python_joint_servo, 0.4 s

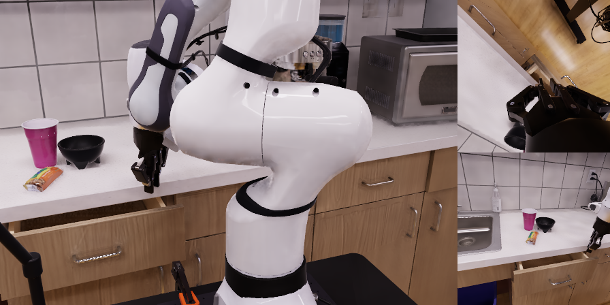R joints -32 15 35 -145 -39 166 -13, 490 70 205, 19 -1 -98, -74 65 -15, 25. Camera -532 246 666, 88 -32 -35, -34 -94 0
arm.servo_j([-0.555, 0.267, 0.603, -2.531, -0.682, 2.894, -0.226])
arm.gripper.move(0.025)

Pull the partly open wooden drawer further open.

arm.servo_j([-0.018, 0.279, 0.312, -2.565, -1.462, 2.897, 0.568])
